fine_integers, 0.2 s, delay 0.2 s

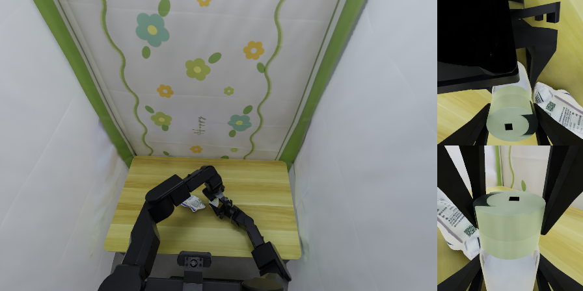R 491 -30 42, 58 81 -8, 81 -58 0, 52. L 492 -29 97, 1 0 -100, -70 71 0, 45. Camera -43 -70 1219, 62 2 -78, 4 -100 1
49053,-2992,4231,-17235,-8857,-15908,5209,49178,-2856,9731,-11896,29000,-12,4515

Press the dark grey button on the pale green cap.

49025,-2970,4237,-17216,-8854,-15902,1187,49131,-2774,9630,-11788,29091,32,6436
